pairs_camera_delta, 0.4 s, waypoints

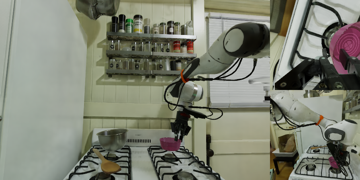R 251 285 862, -24 95 -19, -89 -29 -34, 28. Camera 278, 2 -100 9

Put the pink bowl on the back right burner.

position x=+12 y=-51 z=+5 rotation rx=+0.3 ry=+0.1 rz=+0.7 grip=+51
